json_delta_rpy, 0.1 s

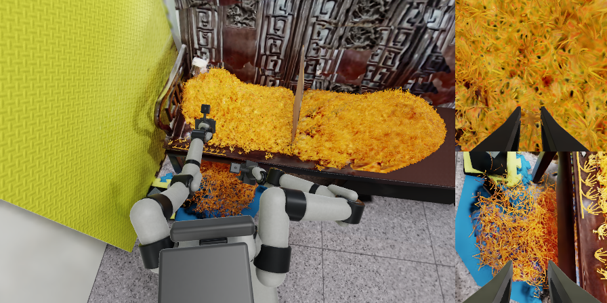R 373 -100 89, 35 55 -76, 94 -24 26, 32. L 683 26 81, 76 -19 -62, -23 -97 3, 18. Camera -135 -32 1227, 48 -2 -88, -7 -100 -2

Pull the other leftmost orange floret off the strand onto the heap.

{"right": {"position": {"x": -0.1, "y": -0.5, "z": -0.1}, "grip": 0.38}, "left": {"position": {"x": -0.1, "y": -0.3, "z": 0.0}, "rotation": {"roll": 0.1, "pitch": 0.2, "yaw": 0.1}, "grip": 0.32}}
